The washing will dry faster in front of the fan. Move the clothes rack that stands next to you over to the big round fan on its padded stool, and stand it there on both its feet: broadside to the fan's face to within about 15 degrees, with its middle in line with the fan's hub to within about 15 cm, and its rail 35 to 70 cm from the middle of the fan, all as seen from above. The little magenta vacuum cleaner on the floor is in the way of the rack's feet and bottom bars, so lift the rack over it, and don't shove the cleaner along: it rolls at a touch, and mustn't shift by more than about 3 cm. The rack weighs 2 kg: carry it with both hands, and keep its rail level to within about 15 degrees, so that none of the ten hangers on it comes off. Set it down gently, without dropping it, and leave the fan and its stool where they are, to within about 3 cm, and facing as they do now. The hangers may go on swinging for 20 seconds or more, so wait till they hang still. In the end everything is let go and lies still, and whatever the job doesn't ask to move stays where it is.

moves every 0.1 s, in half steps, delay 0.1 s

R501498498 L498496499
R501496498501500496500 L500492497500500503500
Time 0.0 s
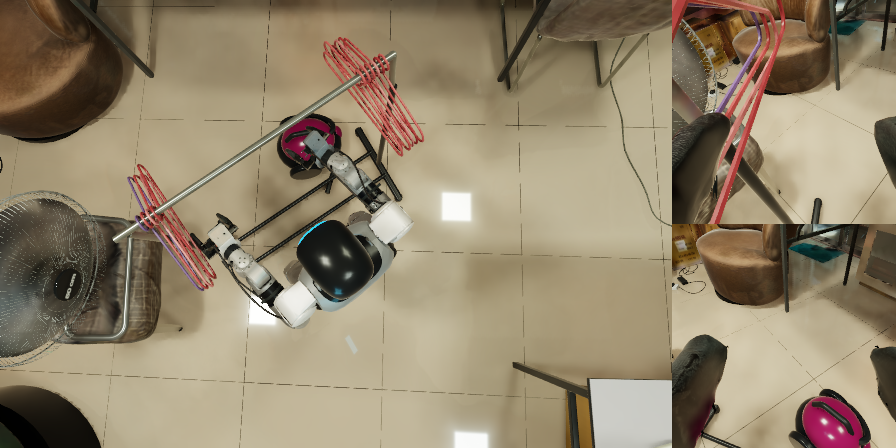C580 R450820368423527558561503579079e514804306 L387816302431522569572521566080e451808242

R507484495506500487500 L498472490501500511500
R512476492511502478500 L497450485503500518500
R521460486521502465500 L495420475503500531500
R528454482527502458500 L495398468504498539500
R536450478539502449500 L495382465501498552500
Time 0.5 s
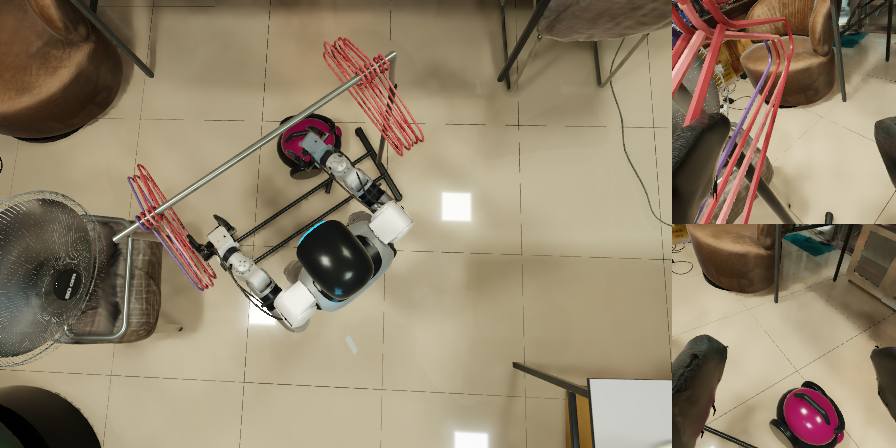C580 R452815365427534560560488579079e516804307 L387807299430513570570527566080e450807239

R540452476546504447500 L499374466502500561500
R542452480555502449500 L508386478496500577500
R541452485559500450500 L516398490493500590500
R537450489568496455500 L529454524485500594500
R533452494571494457500 L541506551478500590500
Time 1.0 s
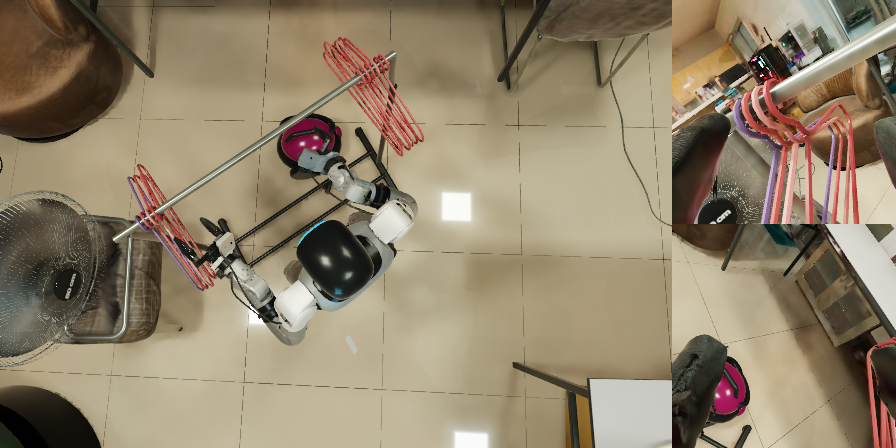C580 R459804360440534572544438566079e523800314 L386784295432477570546561564080e448805232

R528450500576490461500 L547548575471500580500
R525448505578488465500 L550564585469498573500
R514442511575486471500 L547562585470494566500
R507440516571484476500 L544556582470490566500
R502446520559488481500 L535526565475490559500
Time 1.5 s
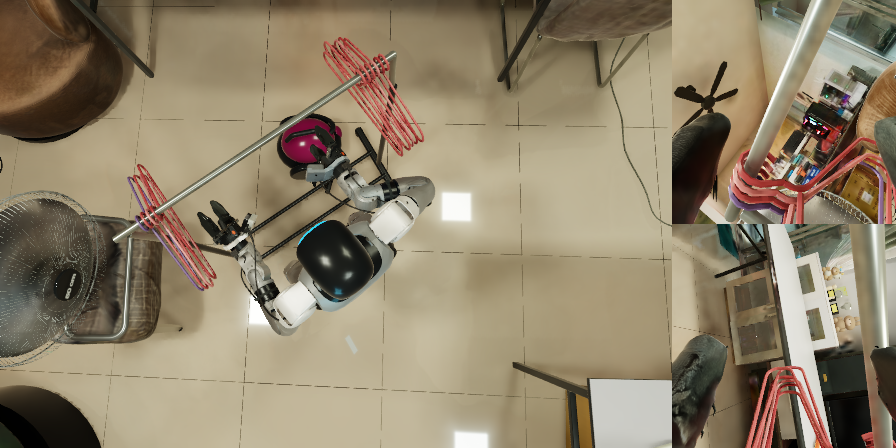C580 R464795360438510578515404524079e532791322 L394791310450457575502586551080e444806239

R500452518550490486500 L526504550477488553500
R499462517535494492500 L517488530485492537500
R503470515525498495500 L509484518493494525500
R503478513516500500500 L504488508497496513500
R504482511512502502500 L500492503498498509500
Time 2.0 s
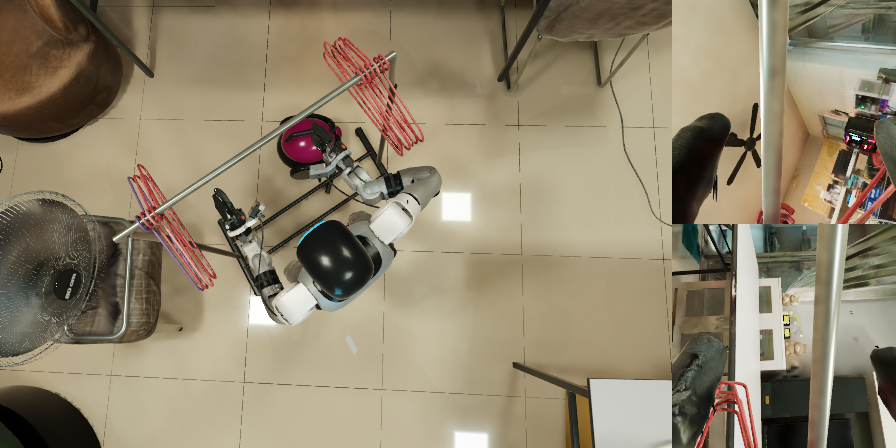C580 R464789361432497573505400500079e535785326 L398792319459453578475588539080e441806246

R504484511509502502500 L500496500
R507484511509504502500 L500496500
R507484511509504502500 L502496501
R505486509506504502500 L502496501
R503492505 L500496500
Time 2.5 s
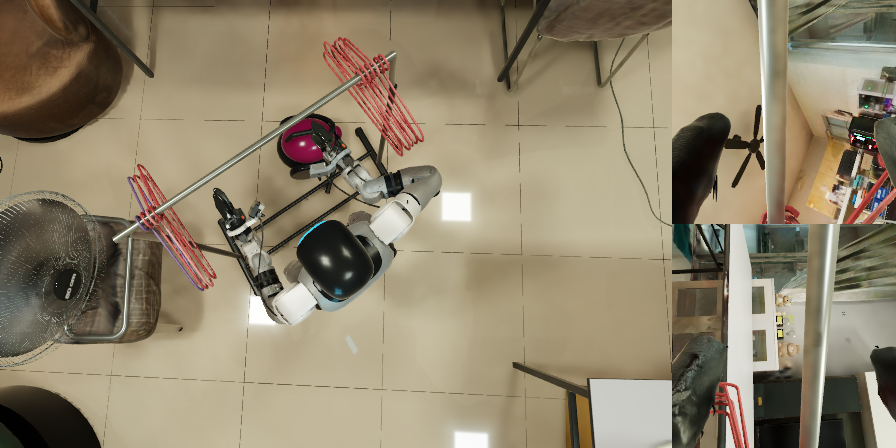C580 R464788362432493573506400496079e535785326 L398791319460453578472588538080e441806246

R502496504
hold
hold
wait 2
R496496505 L498490506
R491492511 L495482509
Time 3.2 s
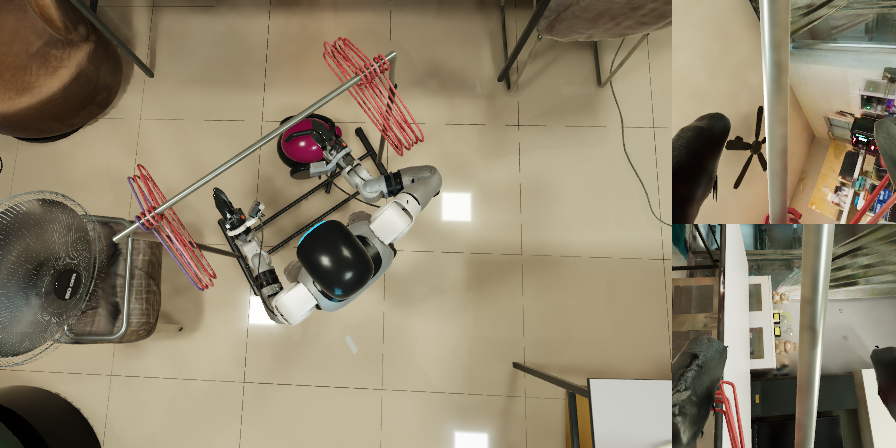C580 R464787363433492574506400495079e535784326 L398791319460452578471588538080e441806247

R481488520 L490468518
R476486529 L488458524
R472490534497500497491 L483458530501498498491
R471496536496500499491 L477464531501498498491
R476502529496500499481 L480478525500498497481
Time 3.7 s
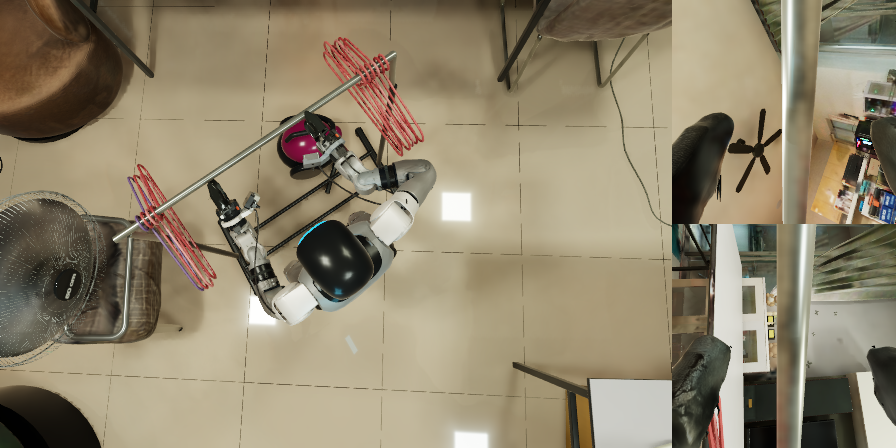C580 R459783368432490573506400493073e531783329 L396783325461451578470587539074e438805250

R483506524496500499485 L482490519498498496485
R491506514496500499460 L490498510498498496460
R495504506496500499460 L492500504500500497460
R496502502497500500460 L494500501500500497460
R497500500497500500476 L494500501503500497476
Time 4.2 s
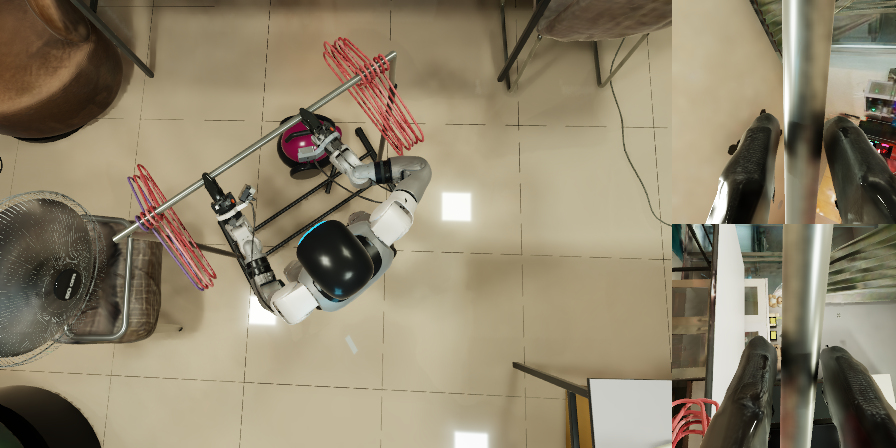C580 R457783372432492573505400494025e529783331 L394780328461452579470587538026e436803254

R499502502497500500482 L496496499503500497482
R499502502497500500482 L496498499501500498482
R497502500497500500482 L497498500501500498482
R500494497 L500490497
R502486494 L504482493
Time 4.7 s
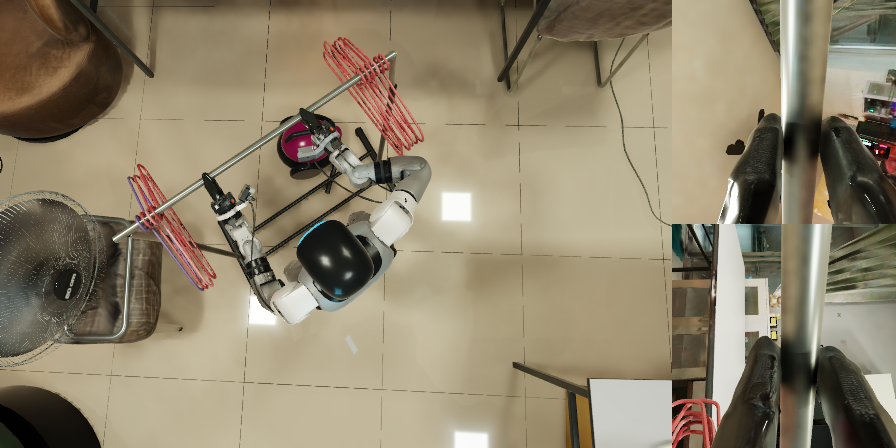C580 R456783372432492573506400494019e529783331 L394781328461453579471588538019e436803254

R506470489 L505466488
R507456488 L506452487502498501490
R506442489502498501490 L506438487502498501490
R504428493505498504490 L506426487505498504490
R501424496508500506490 L505422488511498506490
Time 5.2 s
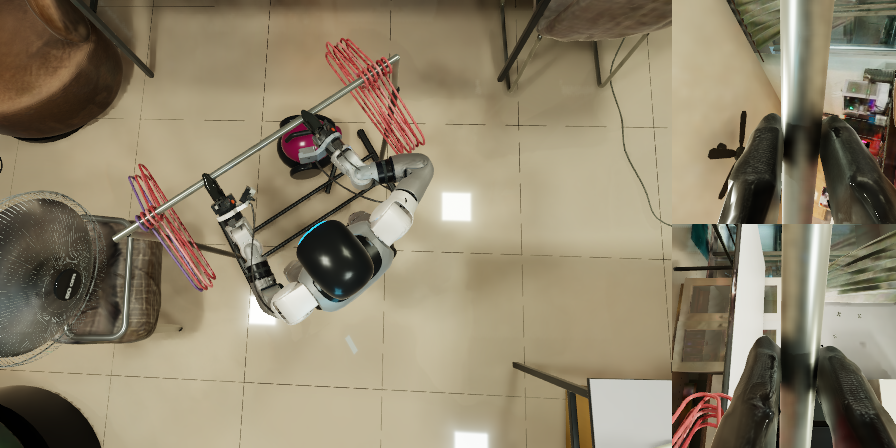C580 R458783370432504573499400504019e530780332 L395780328458463583477593530019e436804251

R500426500511500509490 L506428489512498507490
R500436503514502511490 L506440492514500509490
R501440506518502512490 L509444492515500510490
R501440506520502514490 L509448492517500511490
R499440504521500515490 L508446491517500511490
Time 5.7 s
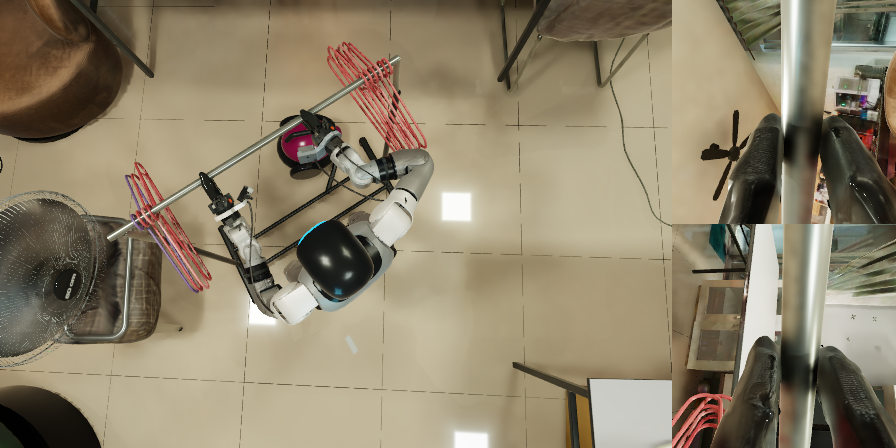C580 R458780369432510572495401510019e529778334 L394777327456467583479594526019e435803251

R499440504521500515490 L509446492518500512490
R501440506521502515490 L509448492518502512490
R502446504520502514490 L506454492517502511490
R503458503515500510490 L506466492512502507490
R502476501511500506490 L503482497506500505490
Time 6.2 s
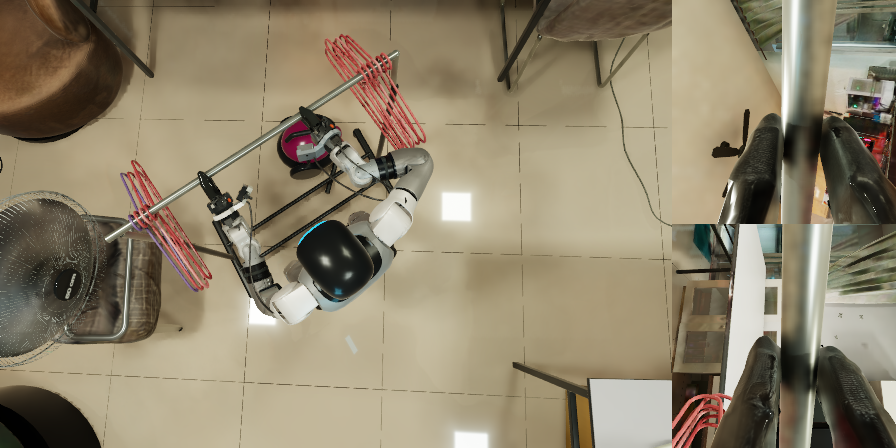C580 R457775370432503573500400504019e529777334 L395772326458460581475592532019e434803251

R502492501
R502504501 L500506503
R502504501 L499508502
R500504500 L499508502
L499506502
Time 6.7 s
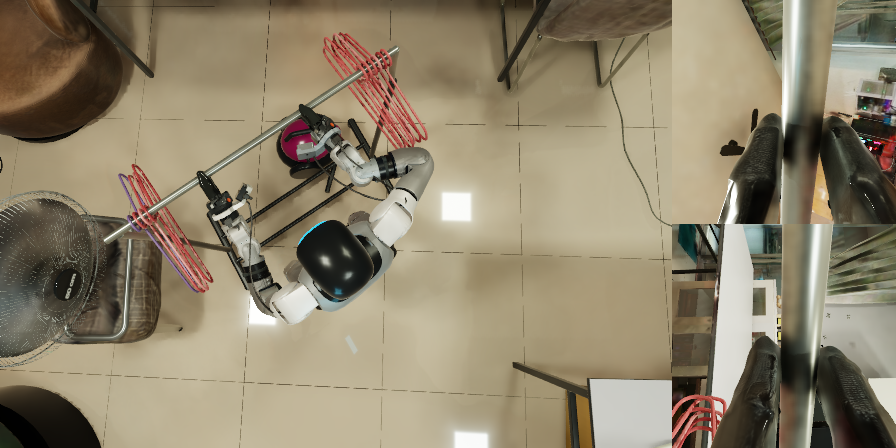C580 R457773370432499573502400500019e529777334 L395769326459457580474590534019e434803252

L499506502
hold
hold
hold
hold
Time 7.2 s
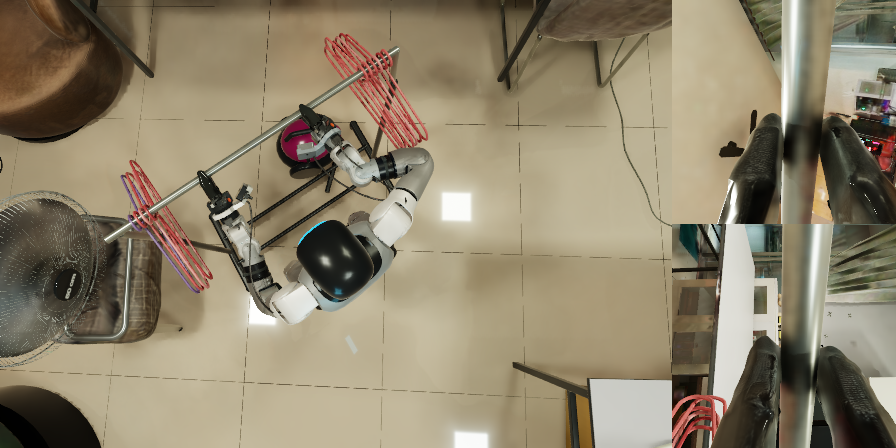C580 R458773370432499573502400501019e529777334 L395770326459458581474590534019e434803252

hold
hold
hold
hold
hold
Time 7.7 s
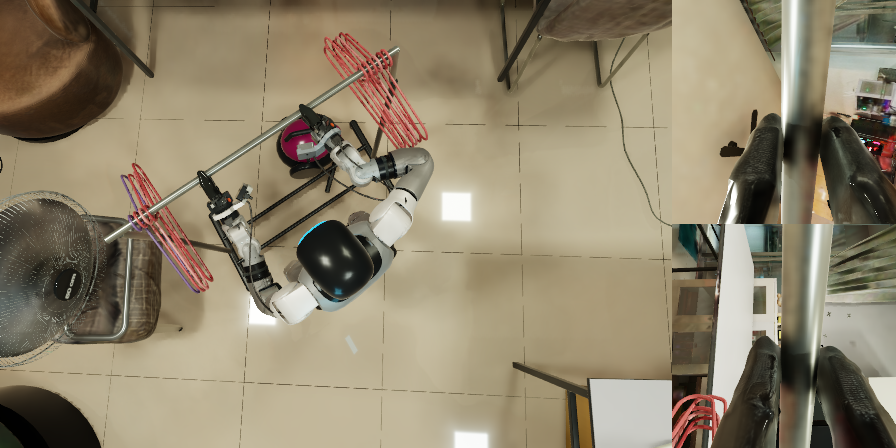C580 R458773370432499573502400500019e529777334 L395770326459458581474590534019e434803252

hold
hold
hold
hold
hold
